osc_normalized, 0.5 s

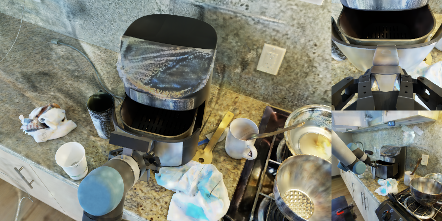R 487 226 175, 70 13 -70, 18 -98 0, 38. Camera 149 -7 865, 57 27 -78, 44 -90 0

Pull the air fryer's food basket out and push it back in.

[-0.152, -0.027, 0.002, 0.000, 0.000, 0.000, 1.00]
